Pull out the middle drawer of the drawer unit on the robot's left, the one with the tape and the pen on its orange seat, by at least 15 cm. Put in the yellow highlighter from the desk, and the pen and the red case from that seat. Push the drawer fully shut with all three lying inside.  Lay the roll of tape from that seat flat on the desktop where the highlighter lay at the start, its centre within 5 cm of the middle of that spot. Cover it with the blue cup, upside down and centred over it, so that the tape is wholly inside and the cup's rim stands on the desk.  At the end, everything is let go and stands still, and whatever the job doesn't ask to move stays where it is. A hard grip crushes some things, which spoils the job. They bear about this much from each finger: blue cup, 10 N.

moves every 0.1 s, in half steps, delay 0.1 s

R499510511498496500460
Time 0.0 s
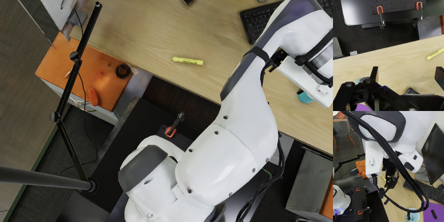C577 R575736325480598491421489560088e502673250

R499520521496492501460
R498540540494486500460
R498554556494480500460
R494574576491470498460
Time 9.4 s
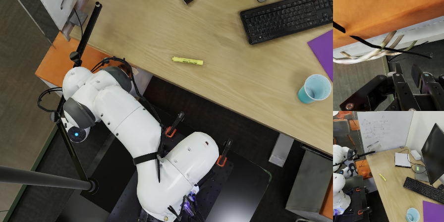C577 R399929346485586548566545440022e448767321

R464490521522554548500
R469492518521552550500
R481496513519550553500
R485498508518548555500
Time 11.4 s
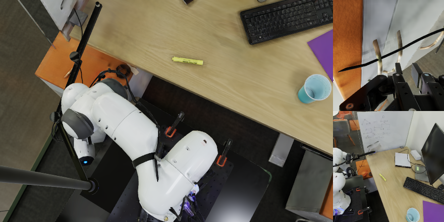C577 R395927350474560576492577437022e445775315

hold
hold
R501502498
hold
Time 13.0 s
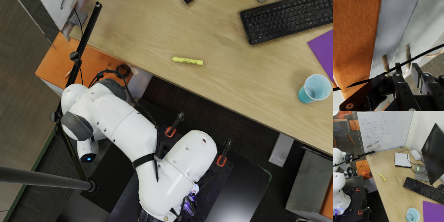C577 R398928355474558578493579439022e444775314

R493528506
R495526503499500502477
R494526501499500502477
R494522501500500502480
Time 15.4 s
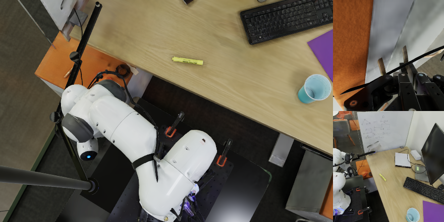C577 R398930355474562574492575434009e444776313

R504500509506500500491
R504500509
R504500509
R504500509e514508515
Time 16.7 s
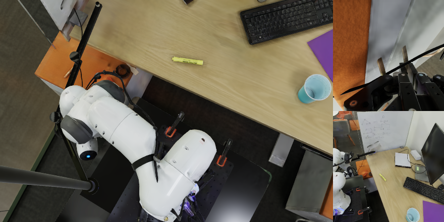C577 R398930355474561575490576435009e443776312

R476506444488496509490
R476506446487496507490
R475508442485496508490
R473508441485496508490
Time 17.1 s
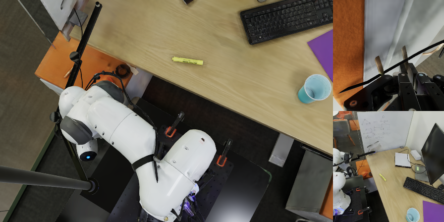C577 R397930354474561575489575435009e443776312

R475508442485496508490e485492481
R476508444485494508490e485492481
R477508448487494505490
R480508452487494505490
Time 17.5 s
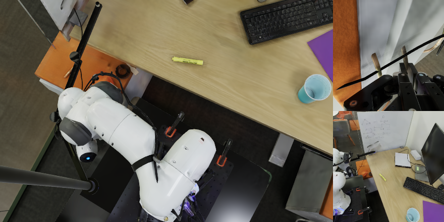C577 R397930352473561574488575435010e442775311

R481508455486496503490
R481508457486496503490
R481508459488496503490
R481508459488496503490
R481508459488496503490
R481506455480494503490
R480506453472494503490
R477504450466494502490
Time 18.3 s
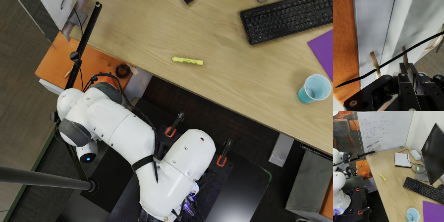C577 R396930352472562574487573433010e442775311

R477504448461494502490
R477502450459494500490
R479502450459492502490
R480502452468492502490e503478512
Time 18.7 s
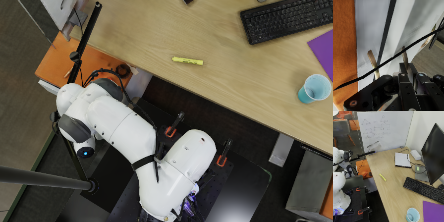C577 R395929350473571565487564424009e443772313

R481502455476492502490e499486504
R483502457484492502490
R483502457486492503490
R483502459488492503490
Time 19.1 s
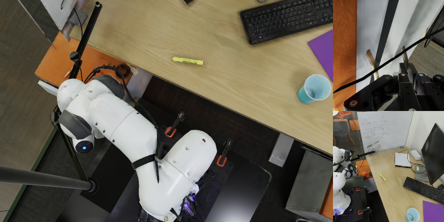C577 R395929350473575561487560421009e444770315

R483502459488492503490
R483502459488492503491
R483502459488492503491
R478498446484490502491
R473496433478486503491
R467494418472484503491
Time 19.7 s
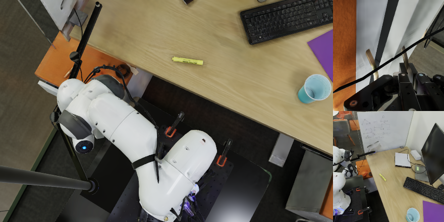C577 R395929349473576560487559420009e444770315

R465490410468486504491
R468490415472488505491
R470490421474490504491
R474490428476492504491
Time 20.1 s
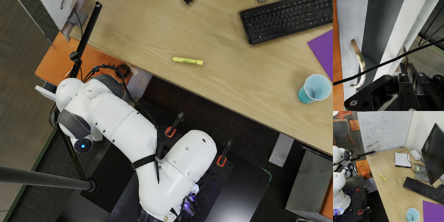C577 R392929342470580552489551415009e443769315

R475490434476494504491
R478492437478494503491e495486497
R482492445480494503491e495486495
R482492445482494502491
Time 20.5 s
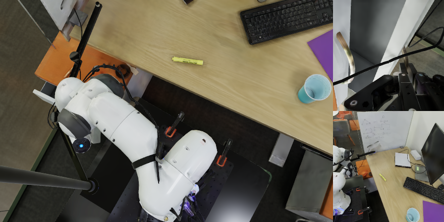C577 R390929338469583547489546412008e443768315

R482492445482494502491
R481492443482494502491
R482492447484494502491
R485492450486492501491
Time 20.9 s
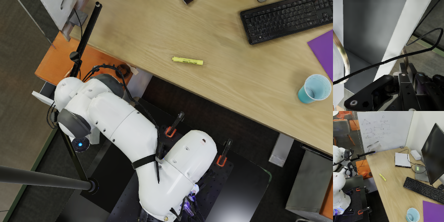C577 R389929336469584544488542410008e443768315

R487492456488492501491
R487492458488492503491
R488492460490494502491
R490492459490494502491
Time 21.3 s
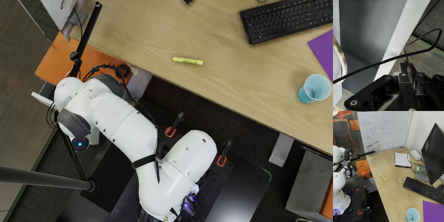C577 R388929335468585543488541410008e443768315

R490492459490494501491
R490492461490494501491
R490492461490494501491
R490492461490494501514
R490492459490494501509
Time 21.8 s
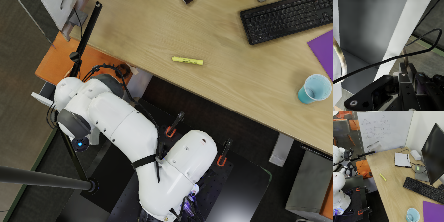C577 R388929335468585543488541410008e443768315

R490492461490494501509
R490492469494494501500
R494492477496494501500
R496492484
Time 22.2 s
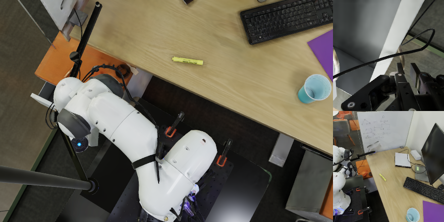C577 R387929331467586539489537408017e443768315

R500494494
R502494501
R505494505
R504492507
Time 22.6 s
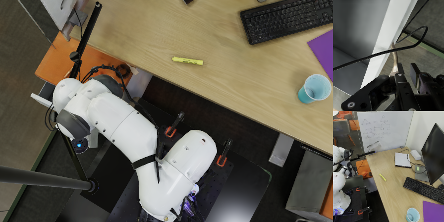C577 R387929329467586537491537407017e443768314

R507488511506502500500
R510482516511502501500
R513474511517504504500
R516468504522504507500
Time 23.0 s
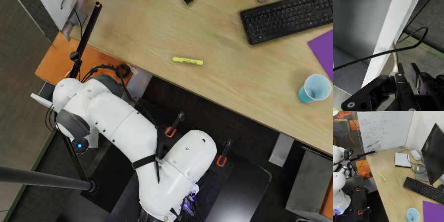C577 R388928330466585540490539408017e442767314

R513466495525504508500
R511464487523502509500
R507466486518500508500
R506468490516500506500e476468469
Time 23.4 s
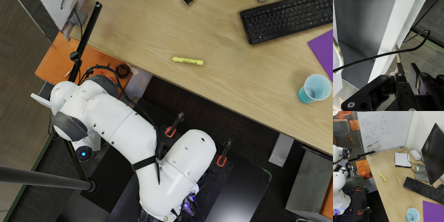C577 R390926329464580548488547412017e440764312

R504472499511500503500e482474476
R501478506509500502500
R501482510506500500500
R503486514506502500500
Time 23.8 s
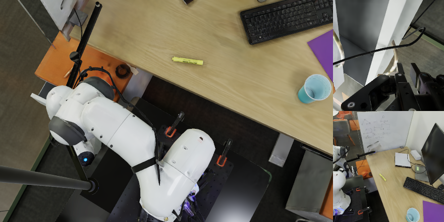C577 R389924327463579549487548413017e438761310

R503490514506502500500
R505492511506502500500
R502494508
R501496504
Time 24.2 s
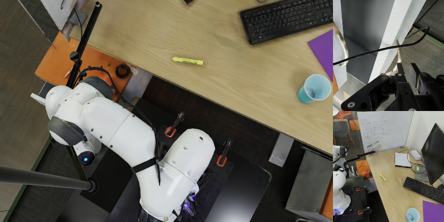C577 R390923328463578551487550414017e438761310

hold
hold
hold
hold
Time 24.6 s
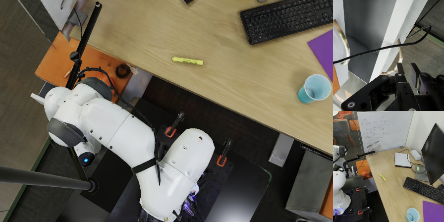C577 R390922328462577552487551415017e438760309

hold
hold
hold
hold
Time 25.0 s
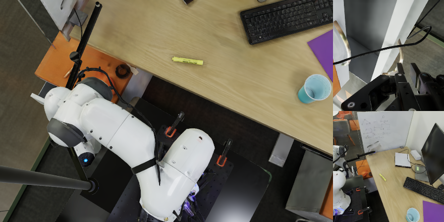C577 R390922328463577552486551415017e438760309

R513514495496500493483
R526526489491502488483
R547544480482500476486
R563558470473496468495
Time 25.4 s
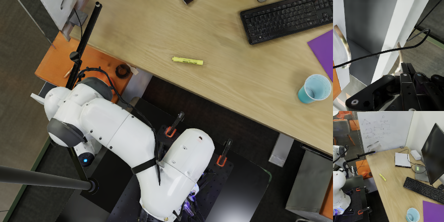C577 R393924328467580551486549414000e438760309

R570558466466490465500
R570552466462484464500
R568540468461478469500
R566528469460474471500
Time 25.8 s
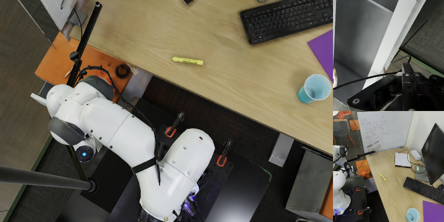C577 R405928322480591536498536407000e439761311

R560512466463470474500
R555498465464466478500
R548482469470464481500e519494528
R543468475475464484500
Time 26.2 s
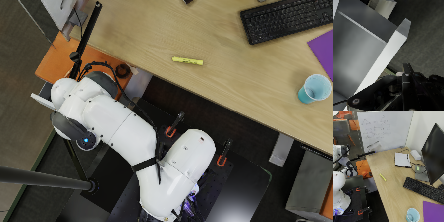C577 R415928318489598519514520403000e441760314

R541460490482462486500
R542452502488462486500
R542454518497462486500
R542456529502460485500
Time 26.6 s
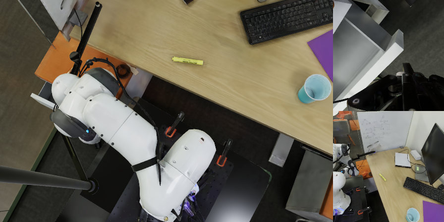C577 R421923319494599512529513405000e441757314

R539468540509458485500
R536478546513456484500
R527494551515454484500
R522504554515452484500
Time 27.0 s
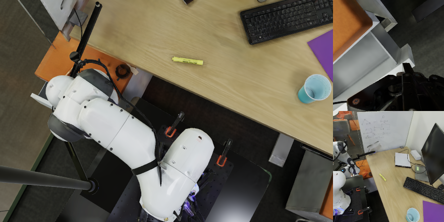C577 R427920327498598519546518413000e438753310

R506516550513450486500e482526471
R493526545513448486500e488538476
R473542540510448491500
R462554536509450494500
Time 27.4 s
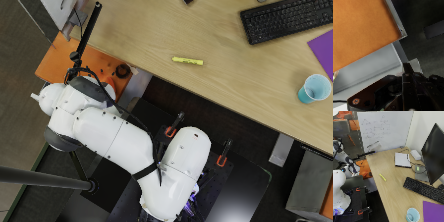C577 R427919335499596528564522427000e435755305

R454562532505456497500
R453566533503460497500
R456564523500468498500
R461562516494474501500
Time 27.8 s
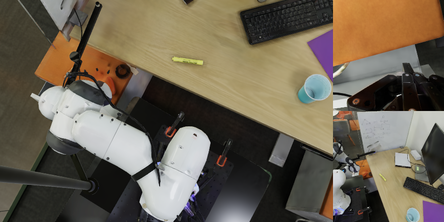C577 R420923340495595532575525439000e435760304

R464554486486484503500e527562532
R465546461479490505500
R461536436471498507500
R460528421468504510500
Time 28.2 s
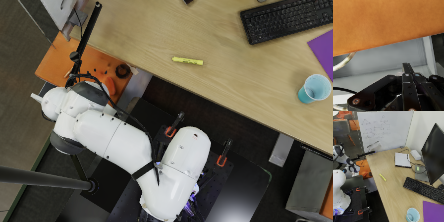C577 R415927337491596528576524440000e437764306

R458522414466510513500
R453520405463514516500
R451518395459516517500e556532568
R451518395457518519500e563540571
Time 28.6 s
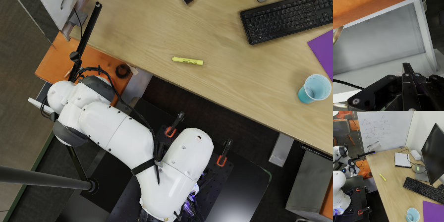C577 R410928327487598516568521430000e441765312

R457516410461514516500
R463514425467510515500
R470512448476502510500
R478512460484498508500
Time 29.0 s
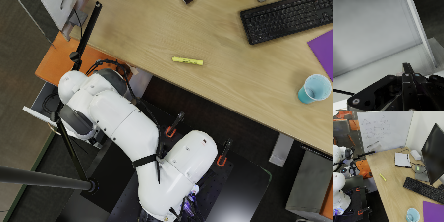C577 R406929318483598505560515421000e446767318

R480512470487494505500
R483510473489492505500
R483510475489492505500
R483510475489492505500
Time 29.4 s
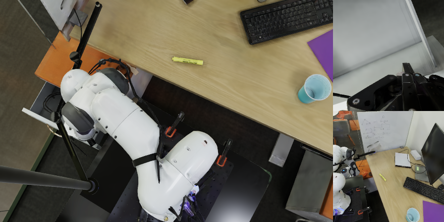C577 R406929317482598504559514421000e447768320

R484510479491494504500
R489510488495496503500
R495508495
R496506501
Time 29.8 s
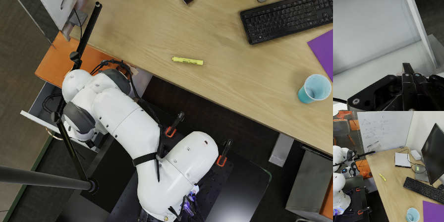C577 R404930314481598500561512421000e448770320

hold
hold
hold
hold
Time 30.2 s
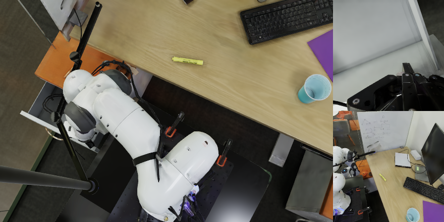C577 R404931314480598499561512422000e448771320

hold
R508492515500502498500
R515484527501504496500
R526474537498500492500
R538466544495498489500
R557454545492494484500
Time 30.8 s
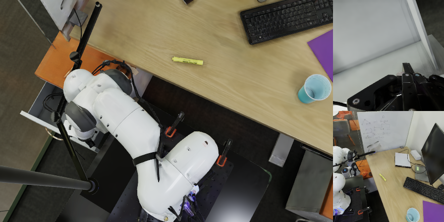C577 R406929315482598496562508422000e448770320

R569446545487492483500
R572436533484490485500
R574430525481490488500
R565418512478492495500
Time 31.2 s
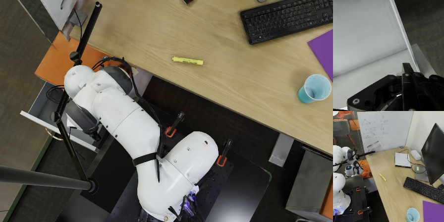C577 R415922318489598484567496425000e450768323

R559410506475494500500
R540400502480498509500
R523394500483504515500
R509398510494508516500
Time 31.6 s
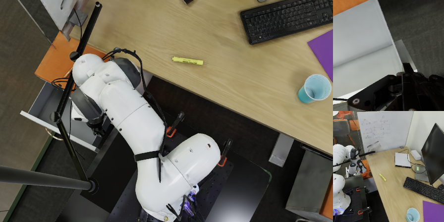C577 R419912318485595471569489428000e457763330

R505402519501510514500
R506414540513510511500
R510426555522510507500
R524438572532512502500
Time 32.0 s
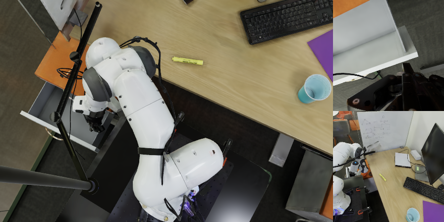C577 R417901322475592471566494425000e467754337

R538446585535516499500
R552456598540518496540
R562462608542522496540
R562470606546520493540e581414519
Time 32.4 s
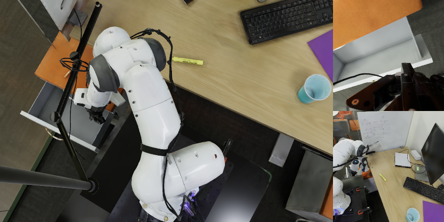C577 R419897336472595488560508420012e475745341

R557474597549518492540e576424516
R553476588554514486540
R552478582560510483540
R545472579566502477531
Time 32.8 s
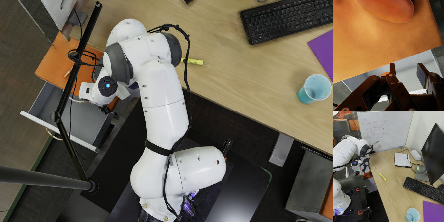C577 R423896351473595513555526421048e482739343

R538464579574494473521
R535448580575482469512e447422460
R533434582574474465500e439424454
R541426589568468460500
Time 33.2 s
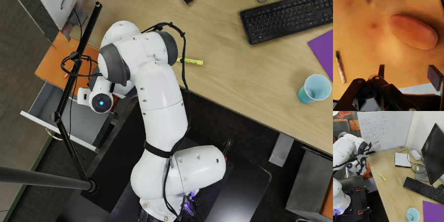C577 R424895363481588543564545437069e478734340

R551424596567464454500
R558430599561464448500
R557436597557464440500
R556454585550464438500
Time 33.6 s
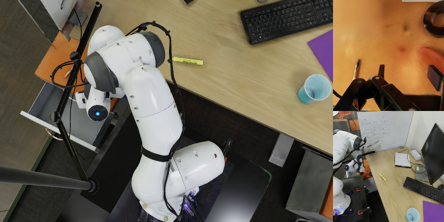C577 R426889376487576564584543467069e470730335

R554468577546464437500
R543480572541464440500
R530490571539466443500
R507498570538468447500
